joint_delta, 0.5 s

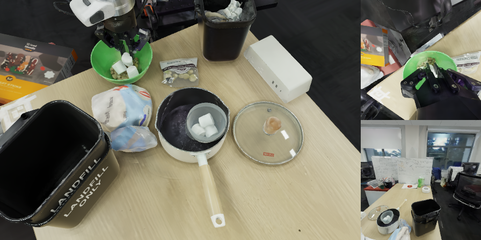R joints -6 15 -23 -153 21 165 -27, 336 -224 47, -2 0 -100, 39 92 -1, 21. Camera 848 -225 632, -43 12 -89, 27 96 0

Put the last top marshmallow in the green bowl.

R482507515504525513472499
